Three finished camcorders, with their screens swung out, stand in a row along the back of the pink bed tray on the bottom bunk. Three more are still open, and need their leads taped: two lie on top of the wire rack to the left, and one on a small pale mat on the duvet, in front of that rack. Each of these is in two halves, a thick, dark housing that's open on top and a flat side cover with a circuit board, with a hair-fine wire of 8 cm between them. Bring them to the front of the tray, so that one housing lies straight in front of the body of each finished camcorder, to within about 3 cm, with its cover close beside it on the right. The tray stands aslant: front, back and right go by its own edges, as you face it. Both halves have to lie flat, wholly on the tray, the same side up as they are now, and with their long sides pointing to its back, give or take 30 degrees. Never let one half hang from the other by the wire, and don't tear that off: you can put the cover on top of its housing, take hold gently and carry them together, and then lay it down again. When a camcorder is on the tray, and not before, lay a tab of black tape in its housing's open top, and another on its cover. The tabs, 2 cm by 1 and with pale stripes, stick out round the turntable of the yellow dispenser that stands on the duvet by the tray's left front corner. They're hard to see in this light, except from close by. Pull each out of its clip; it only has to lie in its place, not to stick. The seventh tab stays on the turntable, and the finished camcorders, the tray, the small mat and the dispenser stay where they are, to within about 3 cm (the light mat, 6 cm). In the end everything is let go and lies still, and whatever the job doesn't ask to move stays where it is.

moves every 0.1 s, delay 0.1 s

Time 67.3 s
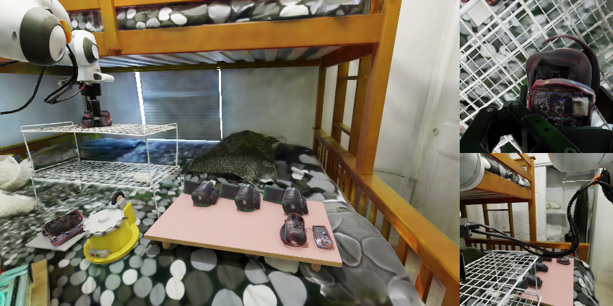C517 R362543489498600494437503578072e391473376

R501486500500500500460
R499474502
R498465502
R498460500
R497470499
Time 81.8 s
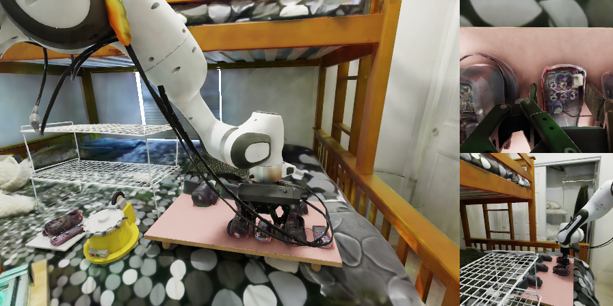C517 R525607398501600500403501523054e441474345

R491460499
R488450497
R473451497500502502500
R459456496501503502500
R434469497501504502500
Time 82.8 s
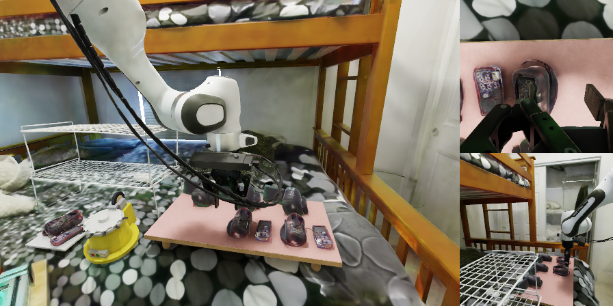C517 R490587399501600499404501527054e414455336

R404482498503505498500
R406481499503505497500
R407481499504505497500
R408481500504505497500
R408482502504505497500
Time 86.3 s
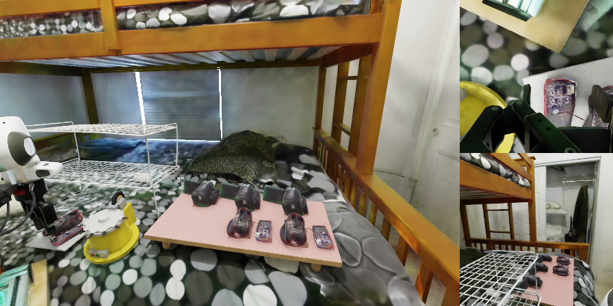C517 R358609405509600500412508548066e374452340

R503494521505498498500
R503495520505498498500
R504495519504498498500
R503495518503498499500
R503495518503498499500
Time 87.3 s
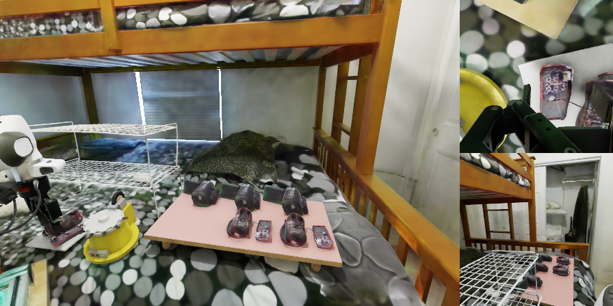C517 R359608410510599504411507546066e367453338

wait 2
R499500498
R499500498
R499500498
R499500498
R499500498
R499500498
R499500498
R497508493499500503500
R495515488498499506500
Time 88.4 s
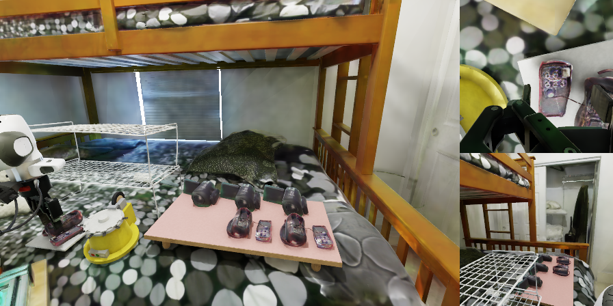C517 R358609409509600503411507546066e365454340

R497522489499498506500
R503525493500498504500
R507524498
R509523501
R508522503
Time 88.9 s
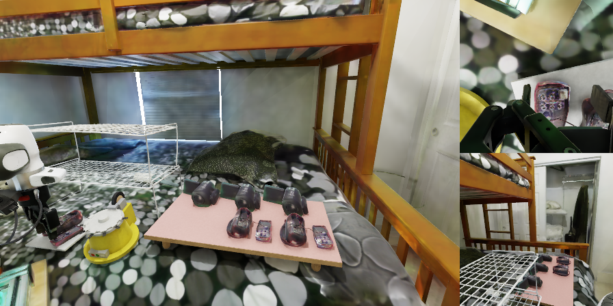C517 R357616406503600502410502545066e363456344

R506521505
R506521506
R506521506
R506516505
R505512504
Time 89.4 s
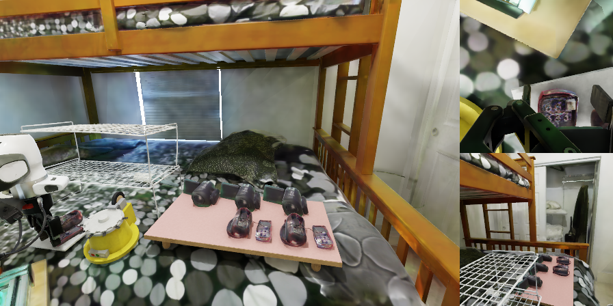C517 R358621406503600502410502544066e360459349

R504508504
R503505504
R503504503501500500460
R504503503500500500460
R504503502500500499460
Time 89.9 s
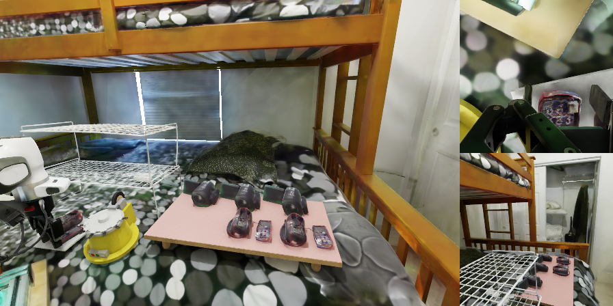C517 R358622407503600503410502544054e359460351

R503502502500500499460
R501502501500500499460
R501501501500500499460
R500485498500500499460
R499468496
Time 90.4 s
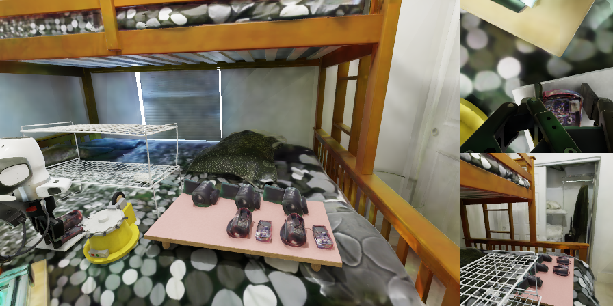C517 R360621408505600504410503544044e360459349

R501460503
R499457506498502503490
R497468498497502505490
R497480492496503505490
R495490487495502504490
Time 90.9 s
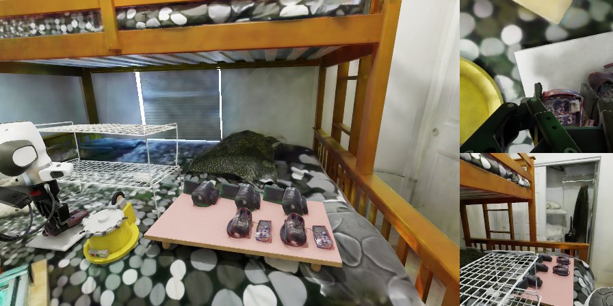C517 R362611415507600507410503543044e362456343

R494495485495502503490
R494497485496502502490
R494497486496502502490
R495496488497501503490
R496496491498501503490
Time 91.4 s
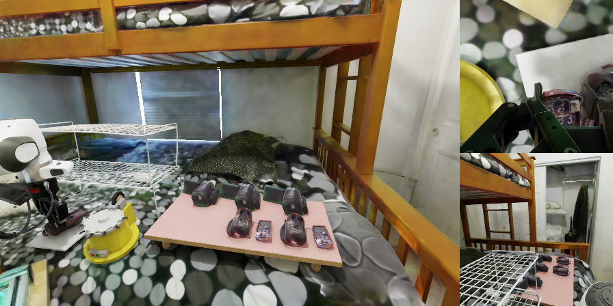C517 R361611412506600504410504544044e365455342

R498497495
R499498498
hold
hold
R502501502
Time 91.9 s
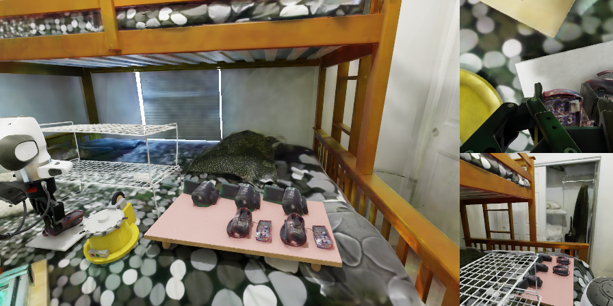C517 R360610411503600502411502545044e368453341

R502502502
R502502502
R502502502
R502502502
R502502502
R502502502
R502501502
R501501502
R500501502
R499500502
R499500502
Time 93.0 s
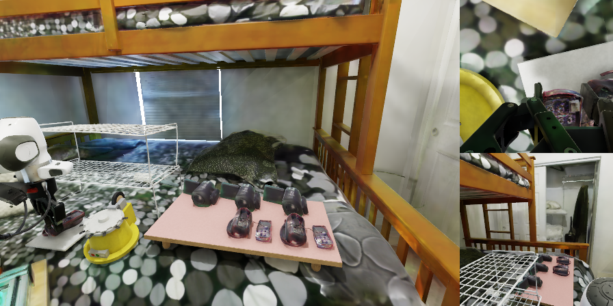C517 R361610410504600502411503545044e368454341

R499499502
hold
hold
hold
R490499511501503501490
R479499523502506501490
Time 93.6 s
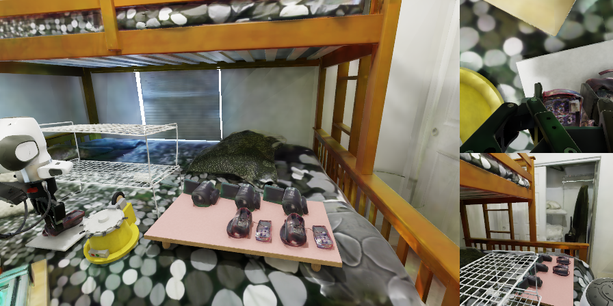C517 R360610411504600503411502545044e366454342

R468497532503509502490
R462497536502511502490
R468501528501510501490
R475505521500509500490
R486508511499506500490
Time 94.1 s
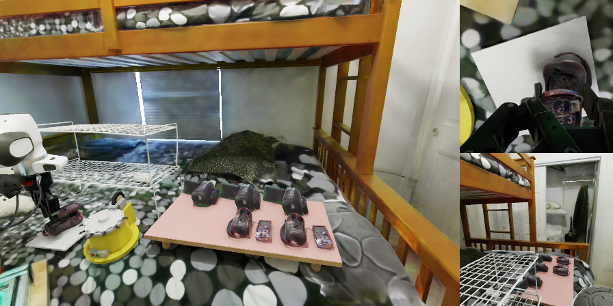C517 R348608423501600508415497553044e361456344

R493509505498504500490
R498508501498503500490
R499507499498503500490
R499505498498502501490
R498504498
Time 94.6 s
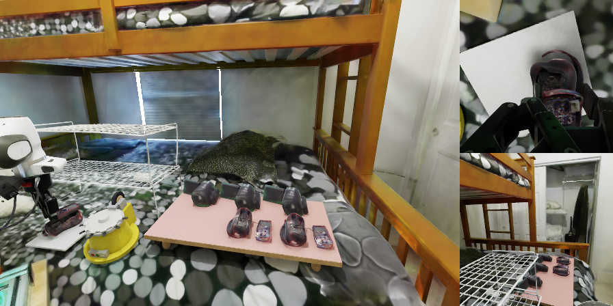C517 R347611424502600507416498555044e357459346

R498502498
R498501499
R498501499499501501540
R498500499499501501540
R498501499499500501540
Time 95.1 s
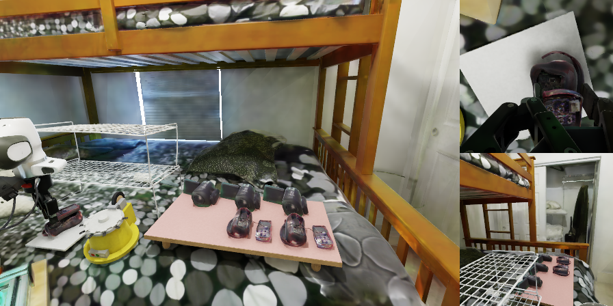C517 R347611424502600507417498556051e356459346

R499501498499500500536
R500501499499500500527
R500500499499500500519
R500500500500500500510
hold
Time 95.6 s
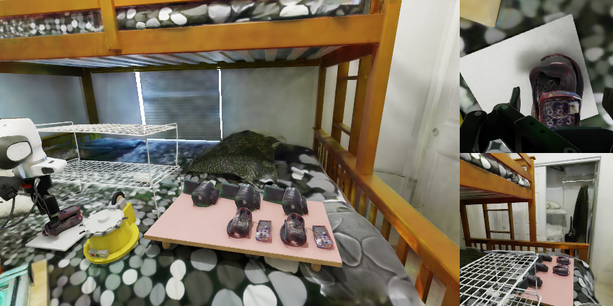C517 R346611424501600506417498556087e356459346

hold
hold
R504504507499499499500
R507508514
R509513519498499498500
R510517521498499498500
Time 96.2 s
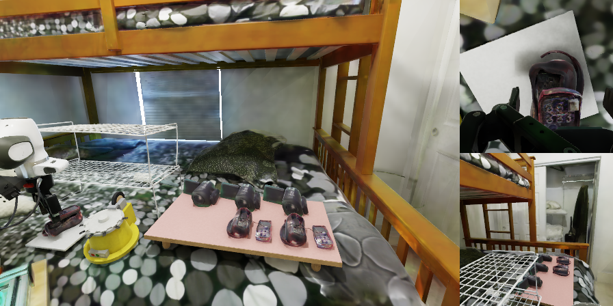C517 R348612426502600505417498555087e355461348

R508522517
R505525511
R502526505
R501525503
R500517503
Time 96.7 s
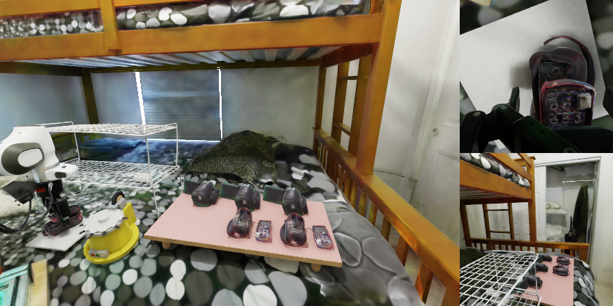C517 R350621429502600502417501555087e351466355

R501509505
R501503506503500499500
R501499506503500499500
R500499505503500500500
R501499505503500500500
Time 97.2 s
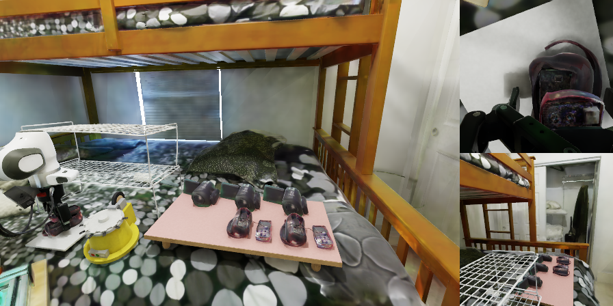C517 R350623429503600502416501555087e350468357

R501499503503500500460
R501499501502500500460
R501500499501500500460
R501500497500500500460
R501499497500500500460
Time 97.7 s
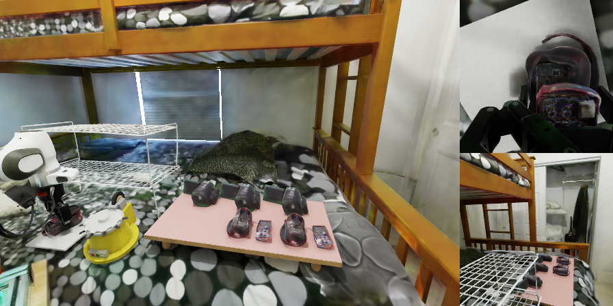C517 R350622431503600504416500555072e350468357

R501499497500500500460
R501487495500500500460
R501476493
R500465494
R498457494
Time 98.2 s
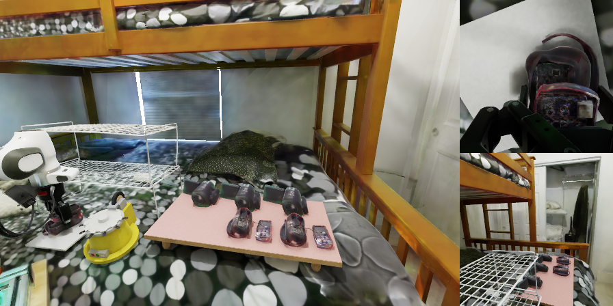C517 R351619432504600506416500554072e350467355

R496464492
R496475489497501501490
R499485488497502501490
R501491488497502500490
R501493490497502500490
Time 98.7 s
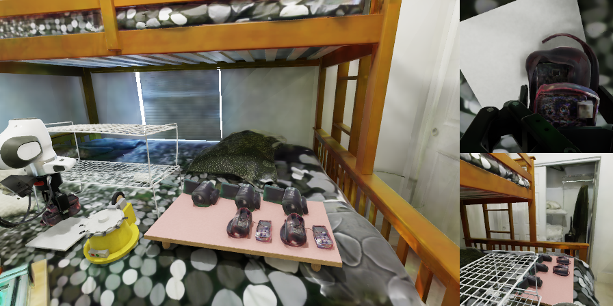C517 R350613432503600507416499554072e353463350

R500493491497501500490
R499493493
R498494495
R499496497
R500498499
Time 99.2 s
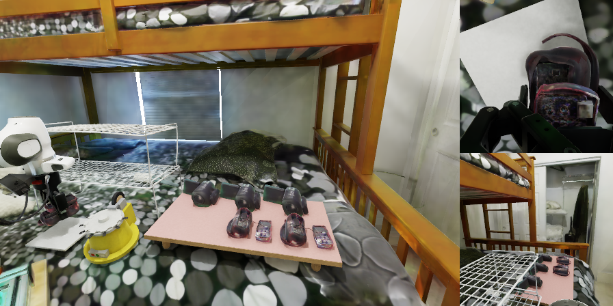C517 R350611429503600504416500555072e354461349

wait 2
R500501501
R500501501
R500501502
R500501502
R500501502
R500501502
R500501502
R502487498
R505473494
R518454487500498500490
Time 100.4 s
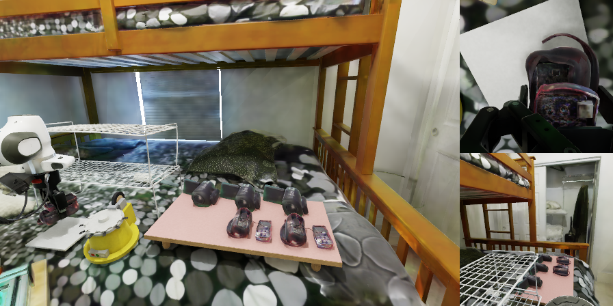C517 R351609430505600505416502554072e359459347

R525443481499497502490
R522452476498498505490
R520457470496498509490
R515468472497498510490
R524458472498496510490
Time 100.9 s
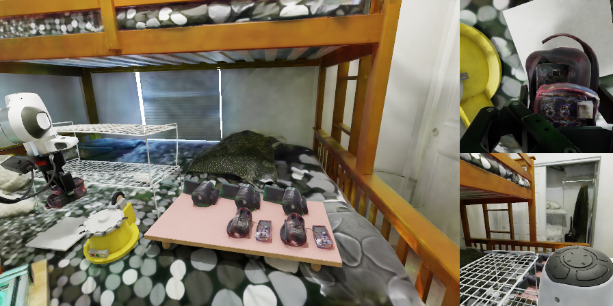C517 R365592425511599504414508550072e385452335

R538456469499495510490e629506447
R553453467500494510490e620515427
R563459465501494510490
R567468462502492509490
R568477460502491508490
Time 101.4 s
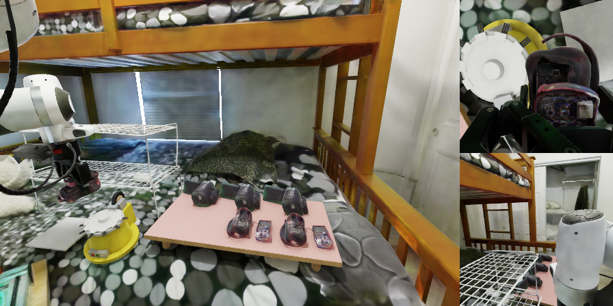C517 R388582415508600502412506547072e415454320

R568483460502490507490
R570487466502490506490
R573491472502490505490e516526434
R576498485502489505490e508517459
R578504496501489504490
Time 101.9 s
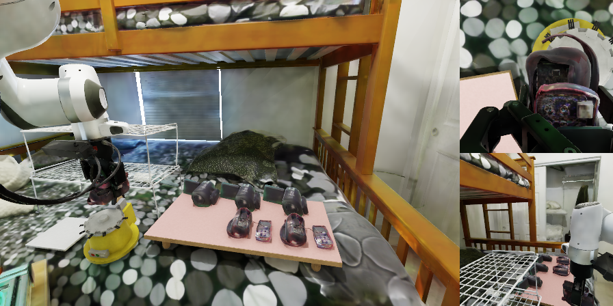C517 R418579402503600502408502539072e430462297

R579510512501489502490
R581512527501490501490
R582514539501490499490
R584515547501490498490
R577519547501490496490
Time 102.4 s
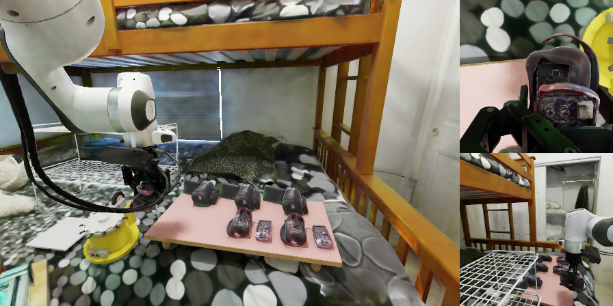C517 R446586406497600502405497530072e436467299

R570521544501490496490e520508557
R554526536502492496490
R542529529503494497490
R528529522504496497490
R518529519504497499490
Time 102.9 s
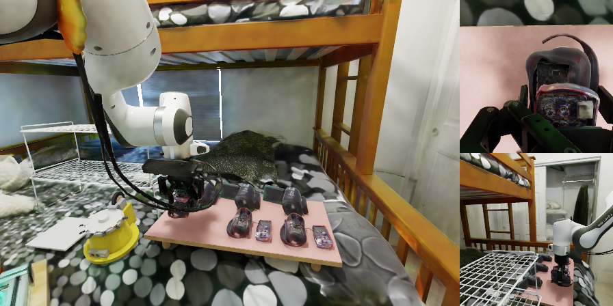C517 R464601413500600498403500524072e445472315

R511522517505498500490
R508516517506499500490
R508510518506500500490
R508507518506500499490
R508504518506500499490
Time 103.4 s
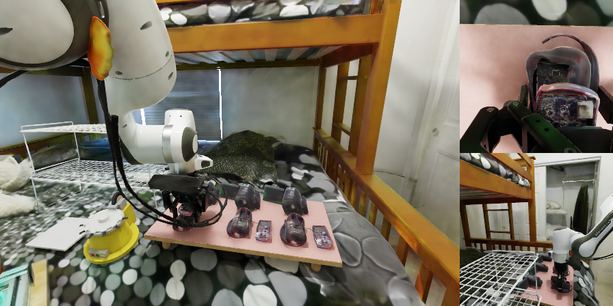C517 R465610413499600498402499522072e449476318

R508501519506500499490
R508499518505500499490
R508498518505500499490
R508499518505501499490
R508499518505501499490
R508499518505501499490
R508499518505501499490
R508499518505501499516
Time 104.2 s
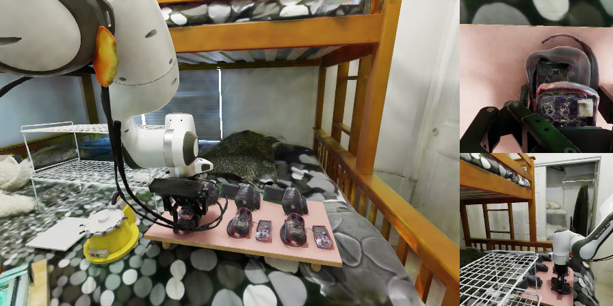C517 R465611413499600498402500522072e450477319

R508499518505501499516
R508486517505501499516
R507472516506500499510
R510464514503502499500
R512460511500503500500
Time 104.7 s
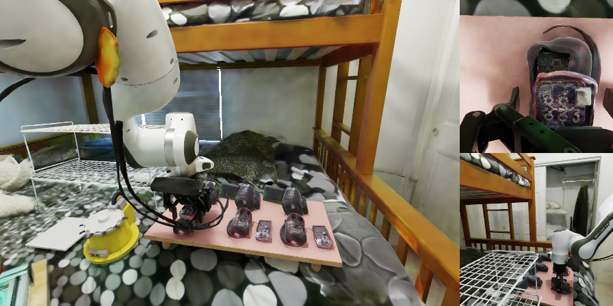C517 R466607416500600501403500523087e449476319

R511467505e491490494
R508475502e493492496
R504482500
R501487499
R500488499
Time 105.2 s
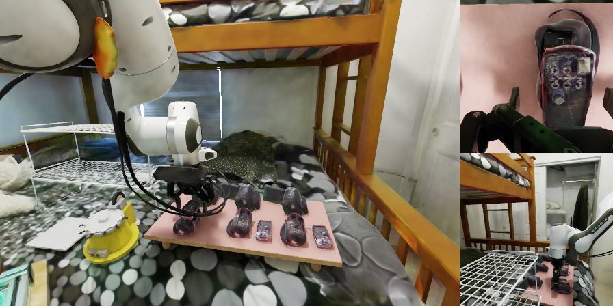C517 R469603417501600500403501525087e448475318

R500488499
R501489499
R502492499
R502495498
R501498499
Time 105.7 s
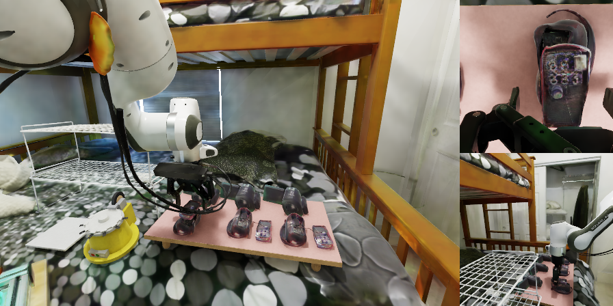C517 R469600417500600500403500525087e448474317

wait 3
R498501500
R498501500
R498501500
R498501500
hold
hold
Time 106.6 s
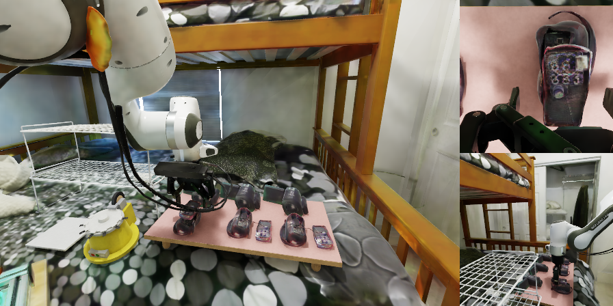C517 R469600417500600499403500524087e447474317

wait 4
R499501495500499501500
R497501491
R496502486500497502500
R496502483501496502500
R497501486501497502500
R498499492502498501500
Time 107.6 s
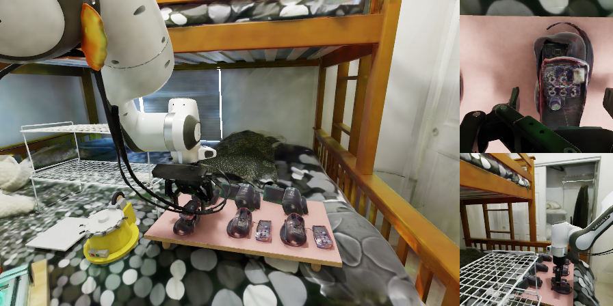C517 R467601413498600498402499522087e447473316

R499498497502498501460
R499497500502498501460
R500497501502499500460
R500498501502499500460
R500498500502499500460
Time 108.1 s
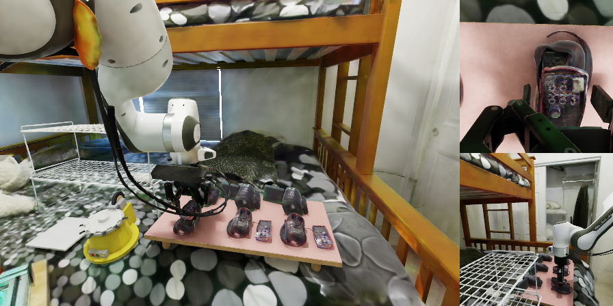C517 R467601412498600498402499521057e447473314

R500499500502500500460
R504493499502500500460
R508488497501500500460
R521490493501500499460
R531495487500500499460
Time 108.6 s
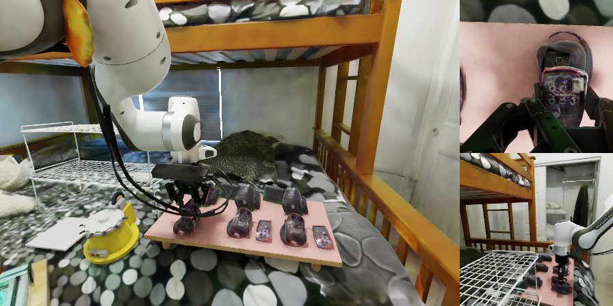C517 R469598411498600500402498521046e446473312

R539501484
R543503484499501499490
R536512487
R528519492
R516524498
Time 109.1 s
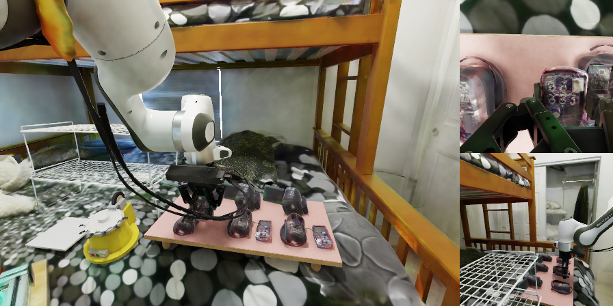C517 R481599404500600499402500522046e446473309

R510526504
R506527508e521524503
R505527510e521525503
R505524510
R505521510
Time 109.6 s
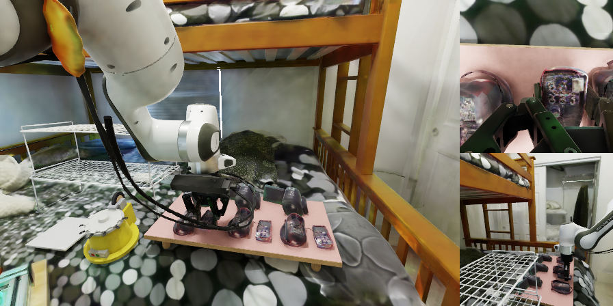C517 R482606402499600498402499520046e449476309

R505518510
R506515510
R506513510
R506512509
R506511509
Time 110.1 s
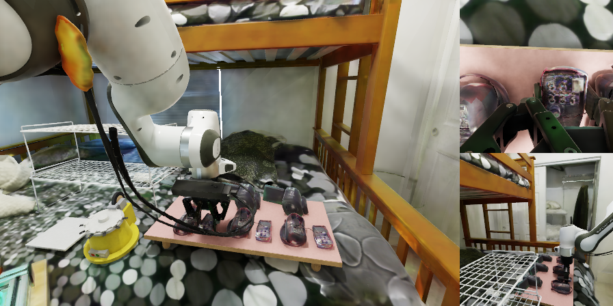C517 R482608402498600499402499520046e450478309

R506511509
R506510509501502498514
R506510509501502499509
R504509508501501499509
R502507506
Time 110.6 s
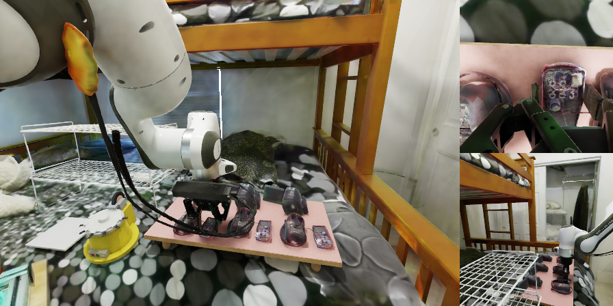C517 R483610404500600499402500521055e451479310

R501504503
hold
hold
R501498499
R500498498
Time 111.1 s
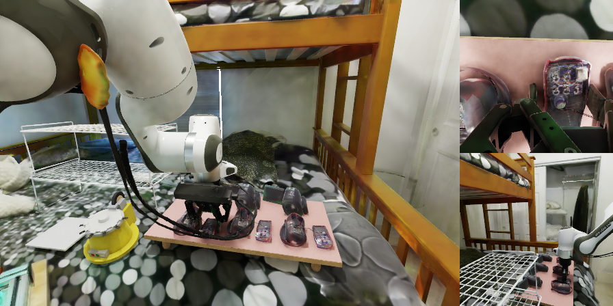C517 R484610405500600500402500521055e452480309

R500498498
R500498498
R500498498
R500498498
R500498498
R500498498
R498493498
R496488497
R495480497
R494473495
R492461492499503501500
R490451489498505502500
R476452485498507502500
